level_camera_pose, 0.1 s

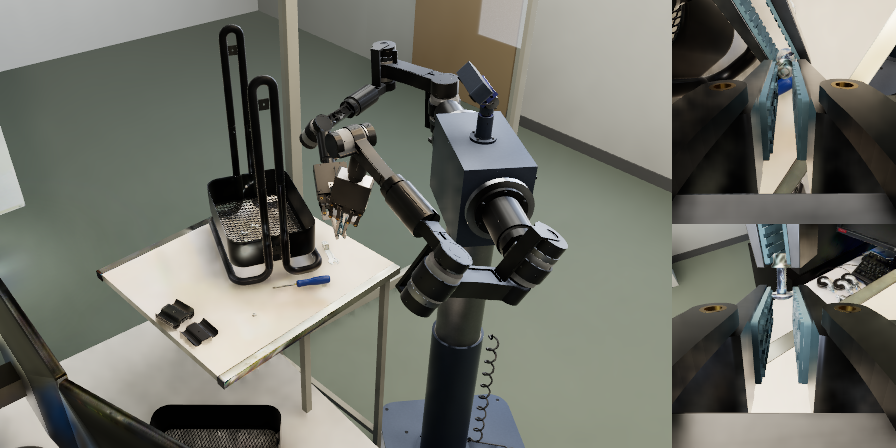R 11 1092 1558, 14 51 -85, -99 2 -15, 11. L 14 1062 1531, -16 94 29, 94 23 -25, 8. Camera 1251, 0 56 83, 100 0 0
R503773639514551415401502485011 L504766633484594529594523475008

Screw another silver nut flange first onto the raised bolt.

R503773639514551415401502485000 L503766633481593530588530462000
